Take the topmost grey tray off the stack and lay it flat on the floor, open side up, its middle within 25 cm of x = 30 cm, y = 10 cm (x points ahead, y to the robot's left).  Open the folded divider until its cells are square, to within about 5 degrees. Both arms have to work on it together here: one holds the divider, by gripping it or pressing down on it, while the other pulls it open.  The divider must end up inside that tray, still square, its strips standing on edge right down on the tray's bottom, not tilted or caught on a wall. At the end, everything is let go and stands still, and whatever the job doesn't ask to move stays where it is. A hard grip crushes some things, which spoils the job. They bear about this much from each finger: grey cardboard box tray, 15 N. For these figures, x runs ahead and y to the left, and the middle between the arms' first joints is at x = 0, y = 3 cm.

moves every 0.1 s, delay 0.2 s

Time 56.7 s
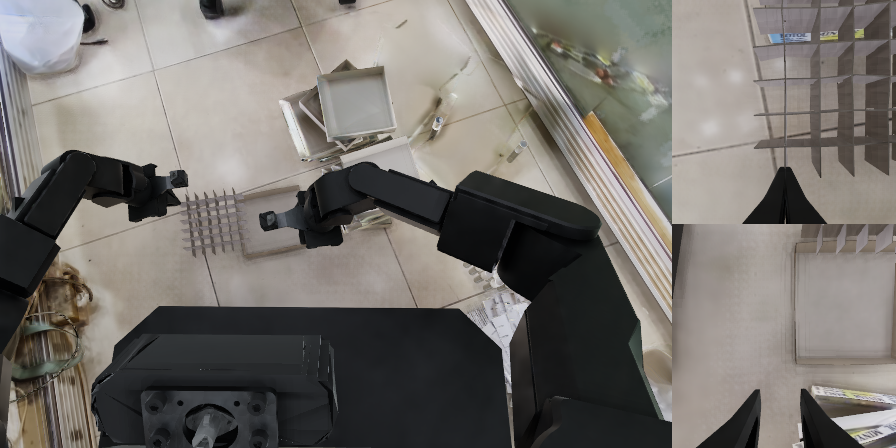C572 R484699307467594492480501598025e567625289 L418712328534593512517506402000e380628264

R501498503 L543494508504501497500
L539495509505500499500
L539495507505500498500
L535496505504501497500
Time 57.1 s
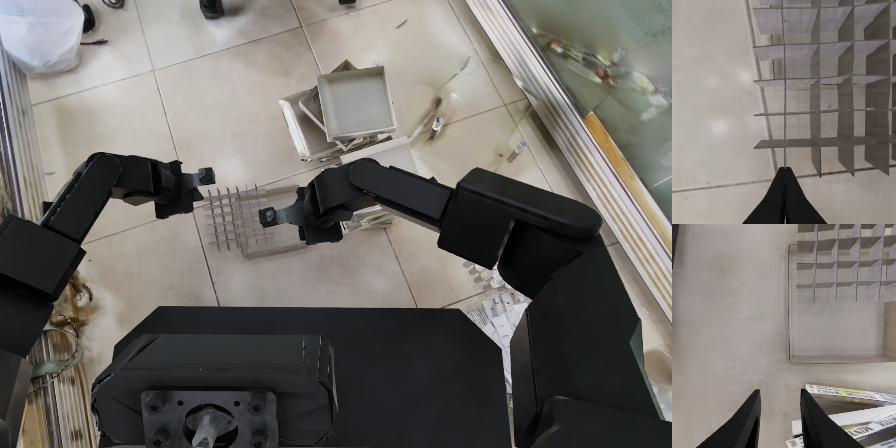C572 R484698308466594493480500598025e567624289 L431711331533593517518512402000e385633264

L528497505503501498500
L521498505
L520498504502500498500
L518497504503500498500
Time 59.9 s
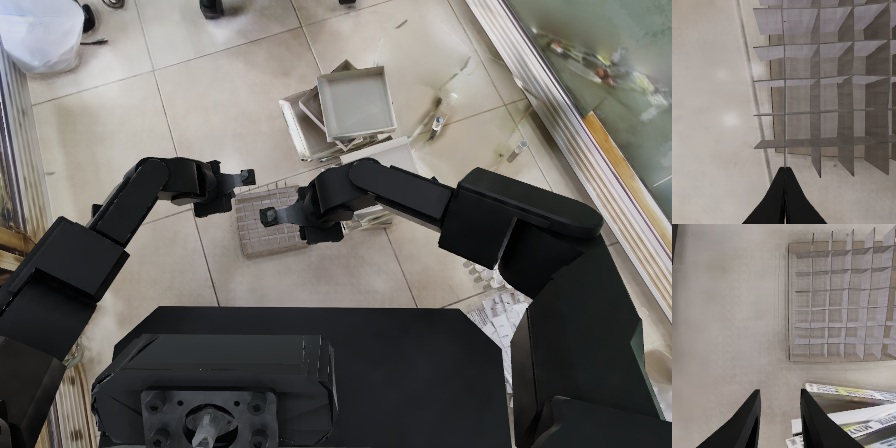C572 R484698308466594493481500598025e567624289 L445715334527594520517516403000e395639266

L498509498500500495500
L493509497
L490509497499499498500
L491508499501499496500
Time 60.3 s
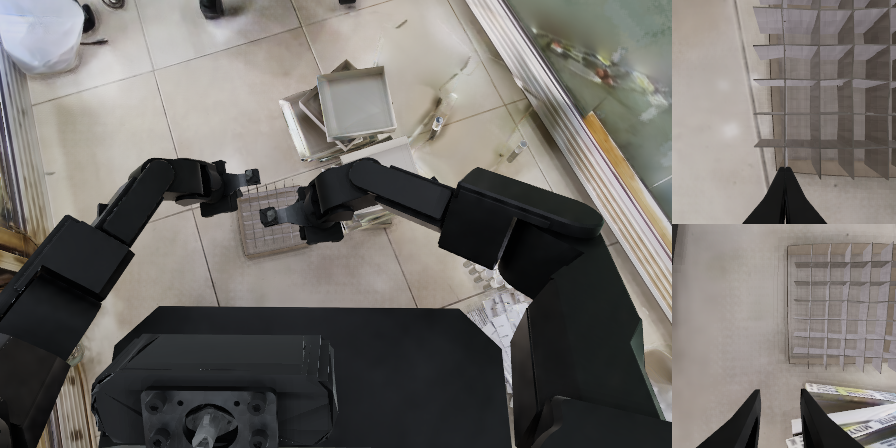C572 R484698308466594493481500598025e567624289 L447716334532592520517516403000e396639266

L488508498500499498500
L486507497
L488505497
L490504498
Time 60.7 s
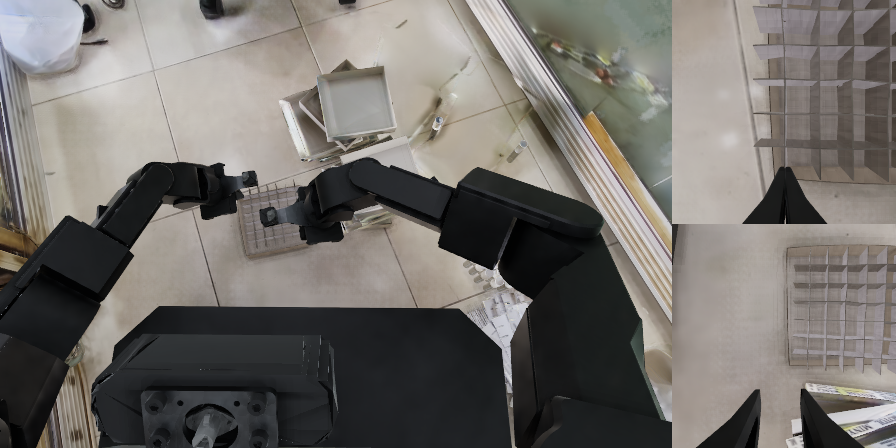C572 R484698308466594493481500598025e567624289 L447718334538590522518516403000e395639266

L490503498
L490503498
L491503498
L494502499
hold
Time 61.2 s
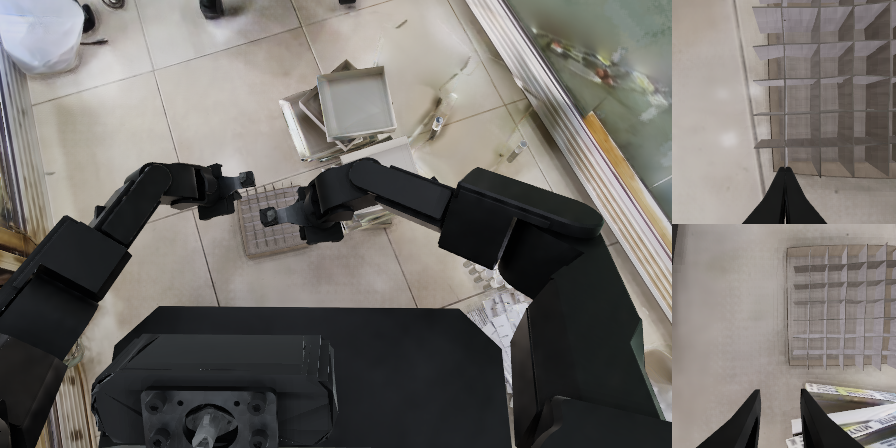C572 R484698308466594493481500598025e567624289 L445718334537590522518516403000e395639266

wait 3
L502500500
L502500500
hold
hold
L502500497
L503500494500499500500
L505500493
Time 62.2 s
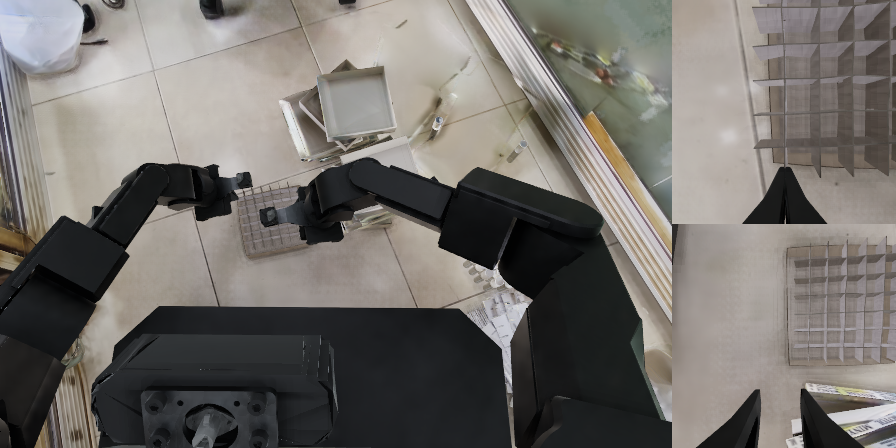C572 R484698308466594493481500598025e567624289 L444719333536591521519515403000e394639266

L507500491500499499500
L506500492
L507499495499499498500
L506503497497499498500
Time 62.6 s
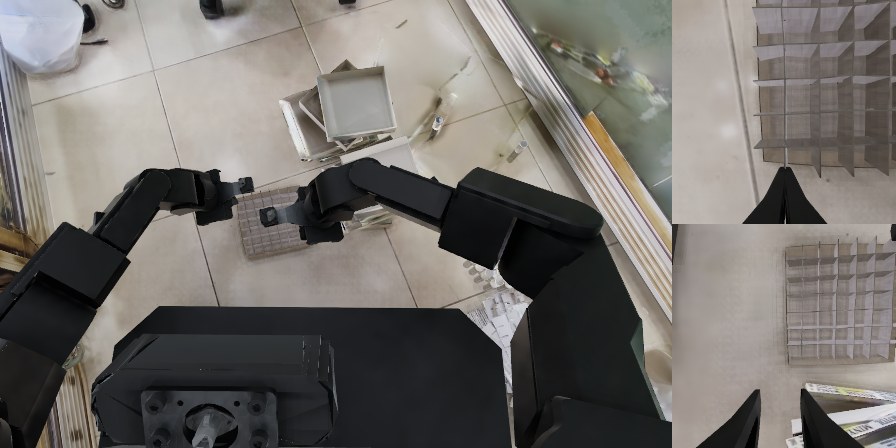C572 R484698308466594493481500598025e567624289 L444720331534592522519516403000e394640264

L504506500496499497500
L503509500494499497500
L502507504495499498500
L503507504496499499500
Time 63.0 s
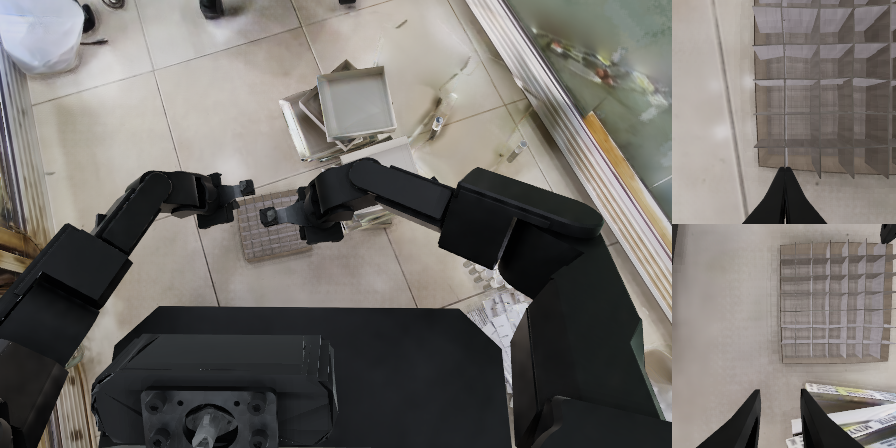C572 R484698308466594493481500598025e567624289 L444722330535592516520510402000e396640266

L504508501495500499500
L504507500496500498500
L503507503496499499500
L501508502496500499500
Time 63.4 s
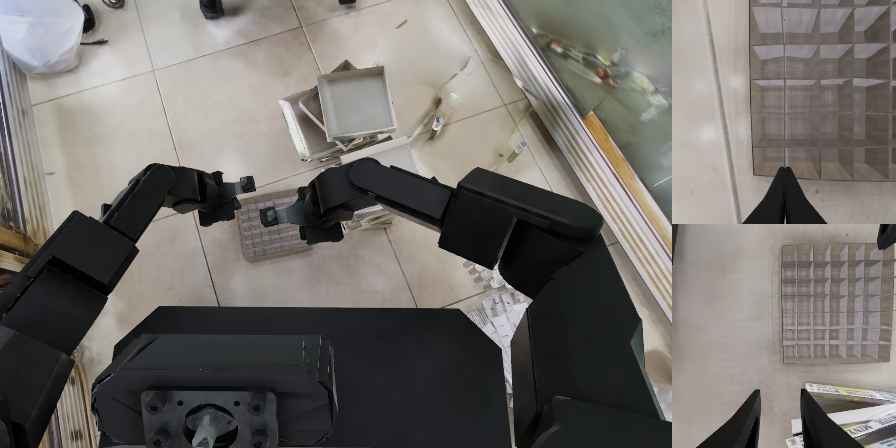C572 R484698308466594493481500598025e567624289 L445725331537592511521504402000e399638270

L503507502496500499500
L503505500
L503504500
L504504500
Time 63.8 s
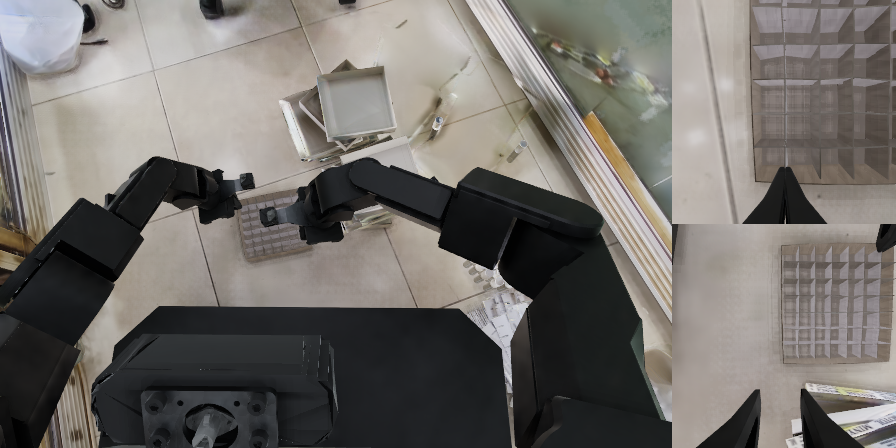C572 R484698308466594493481500598025e567624289 L445726331539592507520499402000e401637274

L504504500
L504504500
L504504500
L504504500
L504504500
L504504500
L504504500
L504504500
L504504500
L504504500
L504501500
L504498500
L506498501
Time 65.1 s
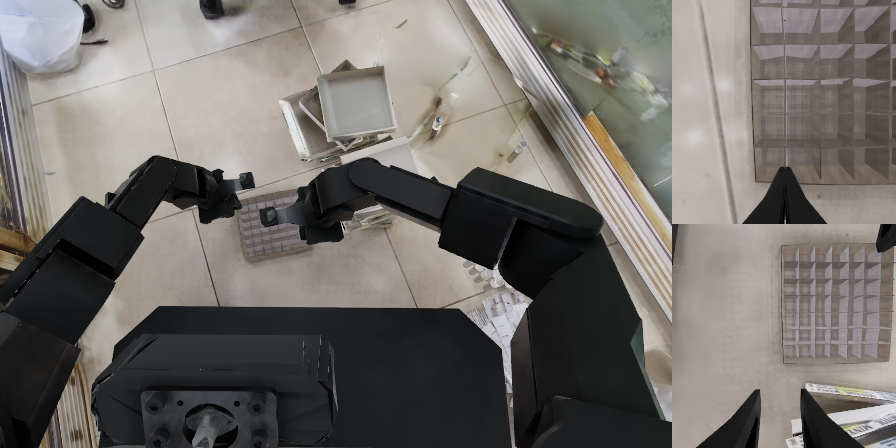C572 R484698308466594493481500598025e567624289 L445726331538592507520499402000e401637274

L506499501
L506501500
L506504500
L506506499
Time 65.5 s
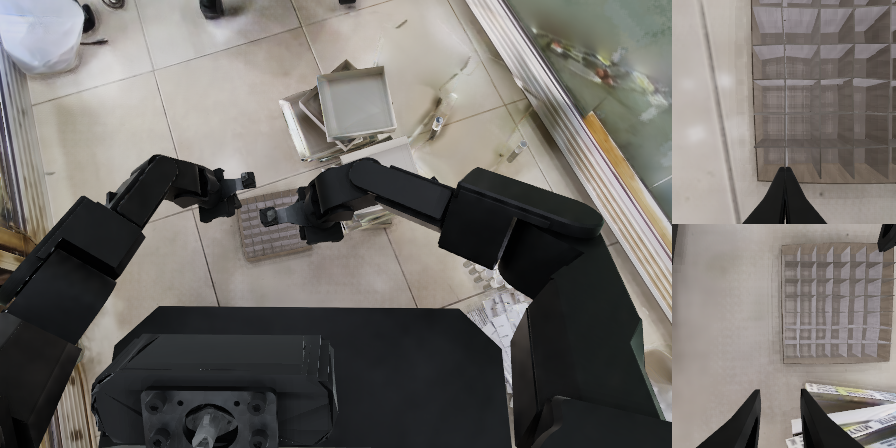C572 R484698308466594493481500598025e567624289 L445726331537593507519500402000e401637274

L506507499
L506507498
L506507498
L507506499
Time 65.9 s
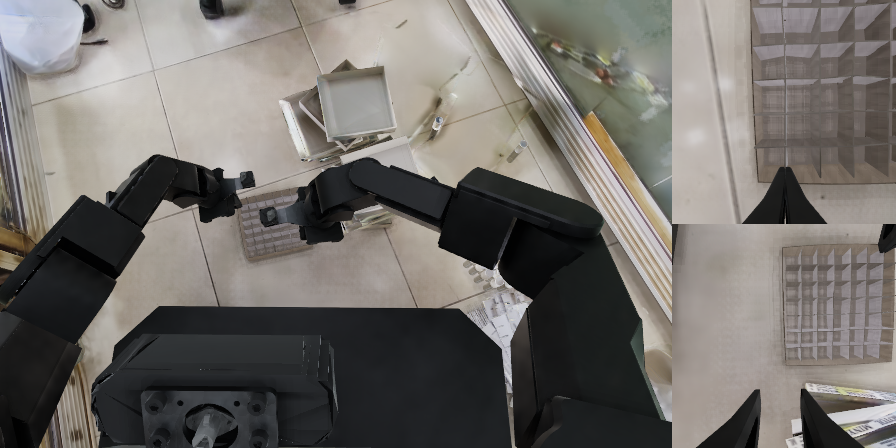C572 R484698308466594493481500598025e567624289 L445726332539592507520499402000e401637274

L506506499
L507506499
L507506499
L507506499
L507506499
L507506499
L507506499
L507506499
L507506499
L507506499
L504503500
L500500501
L500501501500499500514
L501501501501499500510
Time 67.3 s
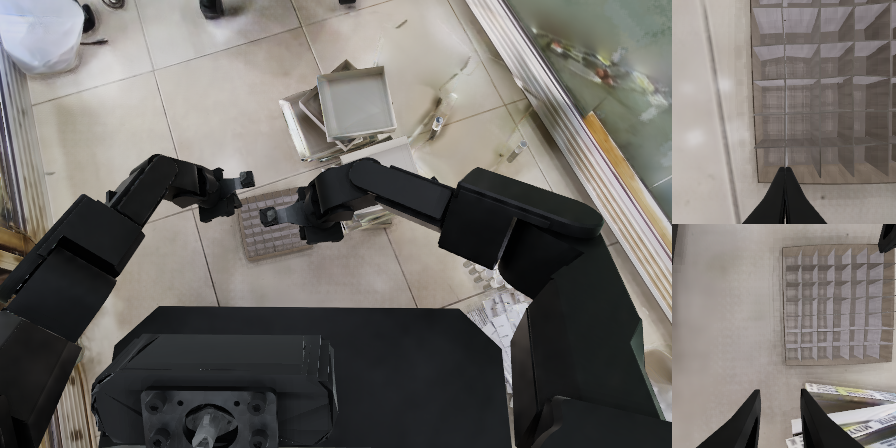C572 R484698308466594493481500598025e567624289 L445726332539592507520499402000e401636275

L500502500500499500507
L501502498
L501502498
L501502497
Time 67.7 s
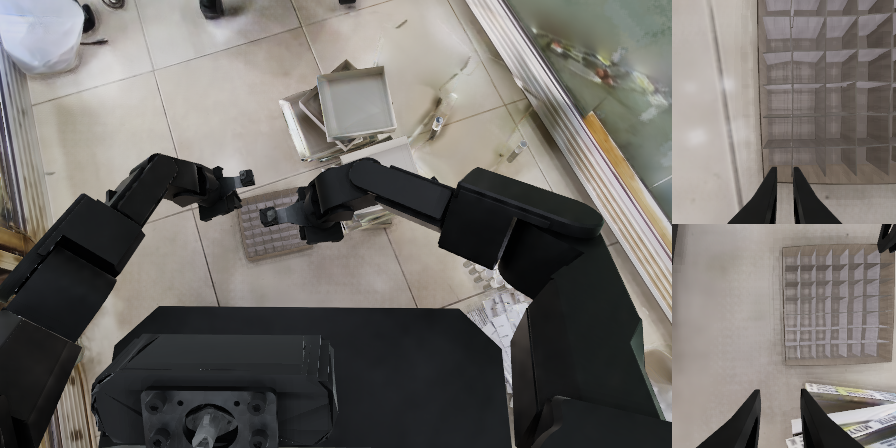C572 R484698308466594493481500598025e567624289 L445725332539592508520500402009e401637274

L500493498
L500484498
L500472499
L495462502503500499500
L491452505504500499500
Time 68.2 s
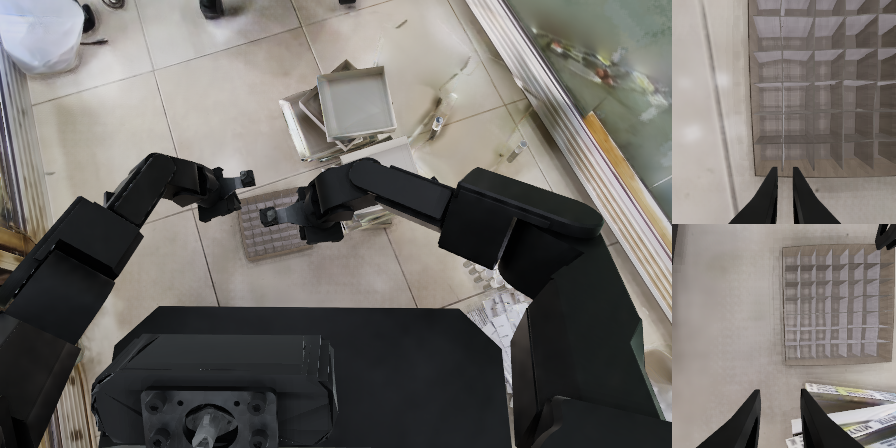C572 R484698308466594493481500598025e567624289 L445722330537593505520497402009e399637272

L492447503504501498500
L496465505504501498500
L499484505504501498500
L501496500
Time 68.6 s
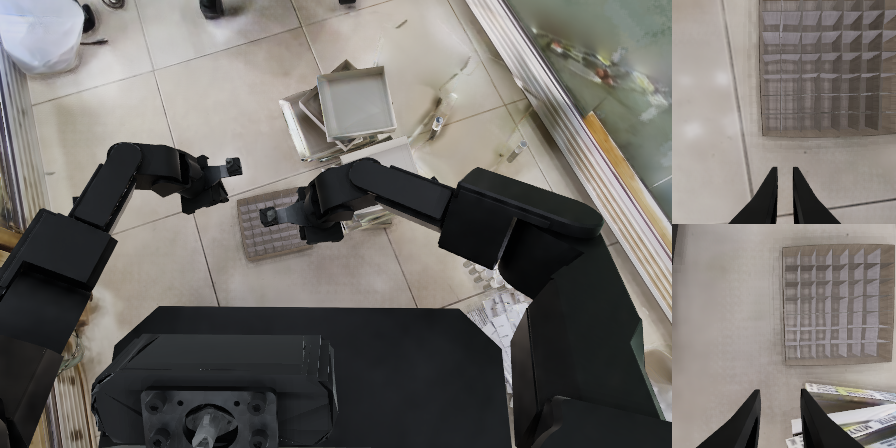C572 R484698308466594493481500598025e567624289 L441706331538592507521499402009e393637266

L500497500
L500497500
L500497500
L499498500
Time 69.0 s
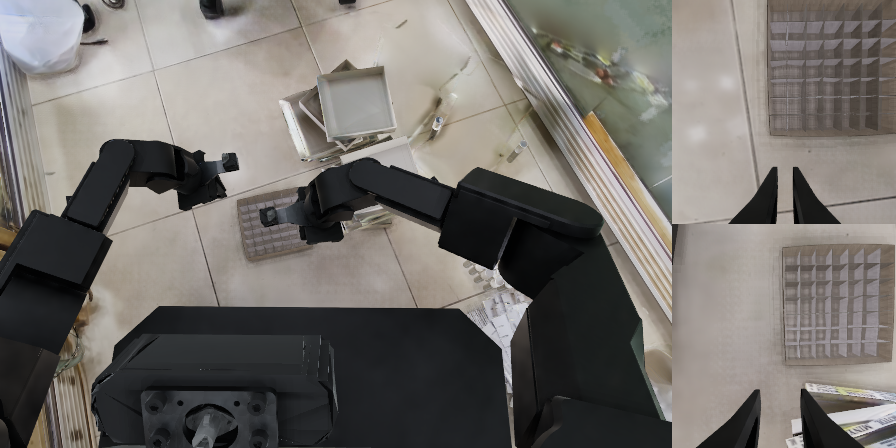C572 R484698308466594493481500598025e567624289 L441705331538592508521500402009e392637265

hold
hold
hold
hold
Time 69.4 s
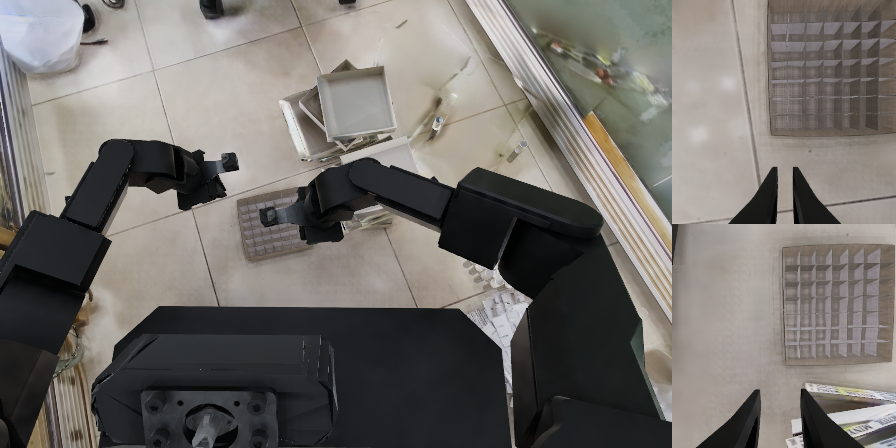C572 R484698308466594493481500598025e567624289 L441705331538592508520500402009e392637265

hold
hold
hold
hold
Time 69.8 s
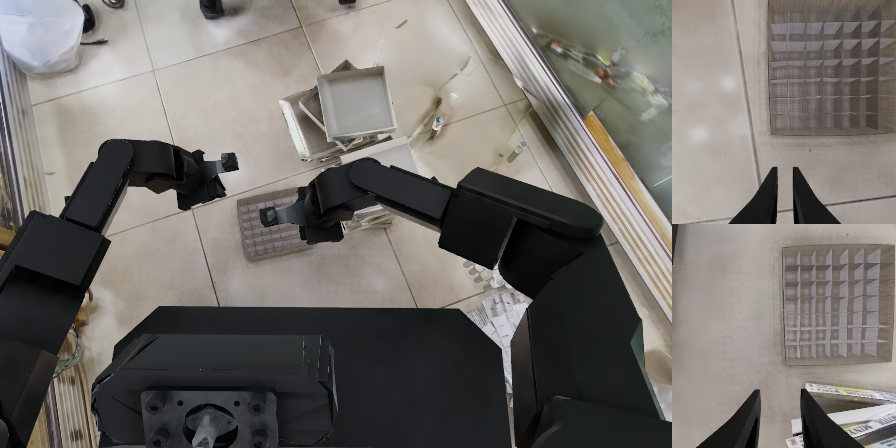C572 R484698308466594493481500598025e567624289 L441705331538592508520500402009e391637265

hold
hold
hold
hold
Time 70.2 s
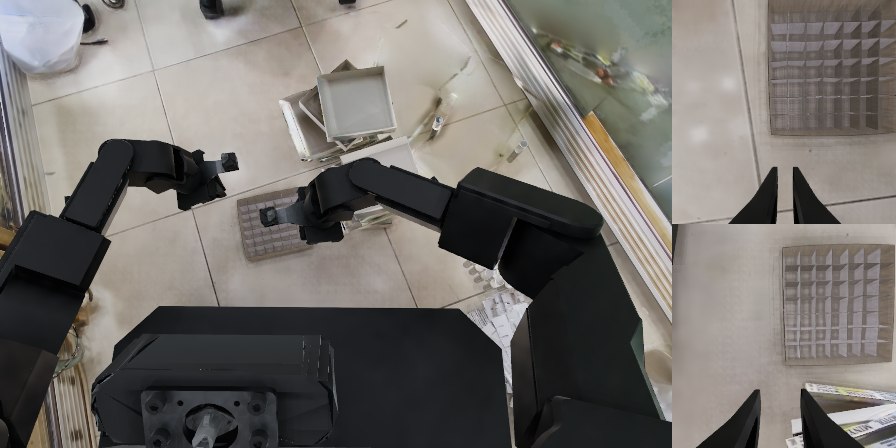C572 R484698308466594493481500598025e567624289 L441705331538592508520500402009e391637265

hold
hold
hold
hold
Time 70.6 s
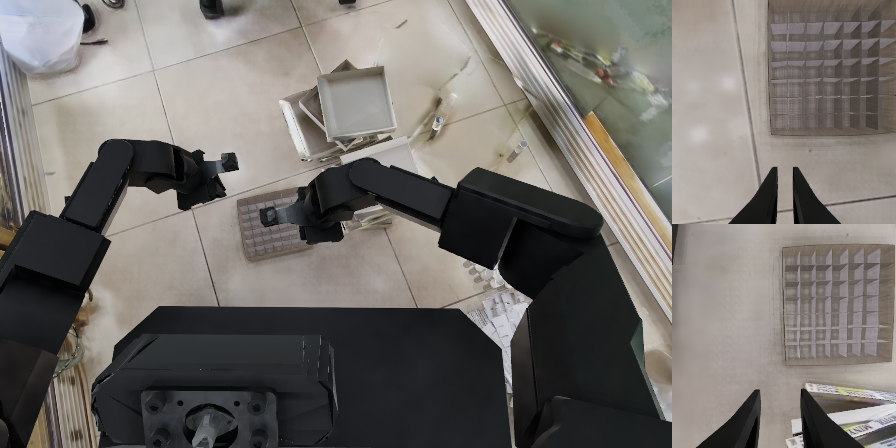C572 R484698308466594493481500598025e567624289 L441705331538592508520500402009e391637265

done
